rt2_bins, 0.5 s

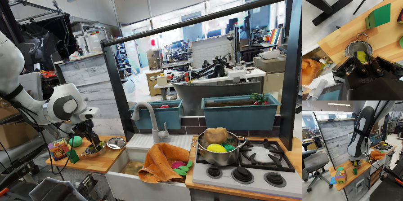R 637 176 137, 10 -5 -99, 41 91 0, 38. Camera 188 -407 537, 85 42 -31, 38 -90 -20

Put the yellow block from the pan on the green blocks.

0 128 128 128 128 128 128 145
